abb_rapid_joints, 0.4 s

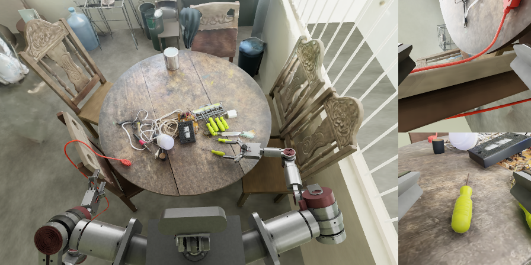R joints 123 -69 -79 -34 95 83 -107, 480 -173 68, 23 95 -22, 97 -23 1, 79. L joints 145 100 -86 -124 103 12 -13, 320 469 160, 94 1 -35, -35 0 -94, 82. Camera -112 -18 1276, 51 -1 -86, -5 -100 -1
T_ROB_R: MoveAbsJ [122.8,-68.9,-79.2,-34.0,95.1,82.7,-107.2], vmax, fine, tool0;
T_ROB_R: g_MoveTo 79.0;
T_ROB_L: MoveAbsJ [145.5,99.7,-86.5,-123.5,102.6,11.6,-12.8], vmax, fine, tool0;
T_ROB_L: g_MoveTo 82.4;

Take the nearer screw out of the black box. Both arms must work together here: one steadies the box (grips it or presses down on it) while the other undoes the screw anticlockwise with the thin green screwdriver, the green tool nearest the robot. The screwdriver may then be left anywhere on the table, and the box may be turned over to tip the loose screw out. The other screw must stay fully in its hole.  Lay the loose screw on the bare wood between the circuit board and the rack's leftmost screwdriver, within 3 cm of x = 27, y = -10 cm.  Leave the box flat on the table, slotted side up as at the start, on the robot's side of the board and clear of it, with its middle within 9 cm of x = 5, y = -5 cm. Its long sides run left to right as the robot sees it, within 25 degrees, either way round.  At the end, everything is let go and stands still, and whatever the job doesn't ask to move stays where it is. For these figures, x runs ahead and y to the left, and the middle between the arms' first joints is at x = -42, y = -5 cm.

T_ROB_R: MoveAbsJ [120.2,-73.0,-78.1,-32.2,96.6,78.1,-112.2], vmax, fine, tool0;
T_ROB_R: g_MoveTo 69.2;
